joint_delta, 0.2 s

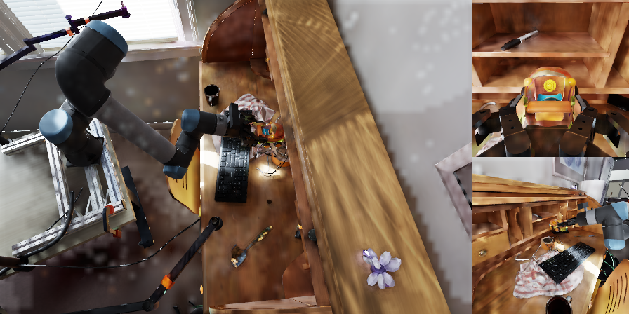R joints -202 -53 107 -210 -70 -9, 767 -76 213, 93 0 -38, 0 -100 0, 62. Camera 624 -592 1030, 4 46 -89, 100 -8 0

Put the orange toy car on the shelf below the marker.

R518544415543484508460
